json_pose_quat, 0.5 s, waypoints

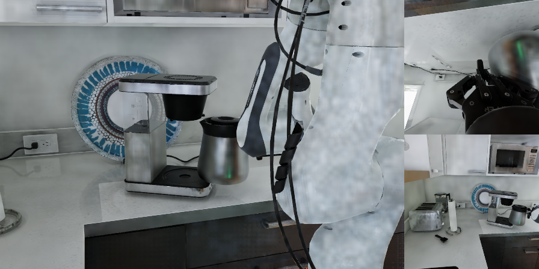R 415 -379 142, 57 -49 -66, 63 78 -3, 18. Camera -197 557 464, 65 -72 -25, -74 -67 0
{"arm": {"position": [0.415, -0.379, 0.142], "rotation": [0.384, 0.298, 0.860, -0.153], "gripper": 0.018}}

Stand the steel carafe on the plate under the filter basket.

{"arm": {"position": [0.474, -0.347, 0.137], "rotation": [0.384, 0.291, 0.860, -0.167], "gripper": 0.000}}
